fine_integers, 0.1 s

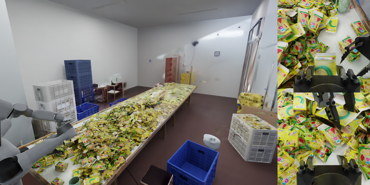R 454 164 91, 56 32 -77, 50 -86 0, 60. L 533 156 164, -11 -50 -86, -98 21 0, 55. Camera -165 -1129 1059, 83 50 -26, 52 -86 0
45425,16449,9110,-27019,-7301,-9839,6020,53316,15554,16447,16874,-20876,4708,5490

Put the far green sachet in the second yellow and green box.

47540,19174,6026,-27681,-5835,-10189,6688,53306,15573,16437,16886,-20861,4714,1318
